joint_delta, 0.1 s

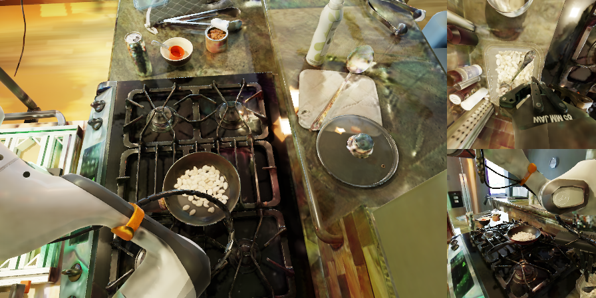R joints -24 25 -16 -106 2 137 -52, 510 -426 79, 1 -14 -99, -22 97 -14, 3. Camera 559 -309 798, 3 46 -89, 100 -5 0

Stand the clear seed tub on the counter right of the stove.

R494520505496508537494497
